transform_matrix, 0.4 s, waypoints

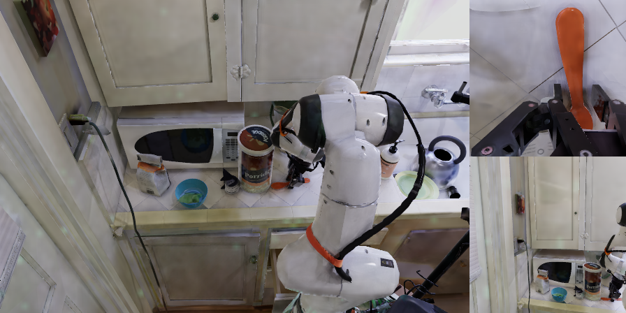R 366 -363 13, 15 17 -97, -75 67 0, 37. Camera -80 400 1077, 48 -49 -73, -71 -70 0
matrix: -0.648 -0.746 0.154 0.366 -0.727 0.666 0.169 -0.363 -0.229 -0.003 -0.973 0.013; gripper: 0.037

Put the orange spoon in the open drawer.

matrix: -0.642 -0.753 0.144 0.365 -0.735 0.657 0.167 -0.361 -0.220 0.001 -0.975 0.014; gripper: 0.000
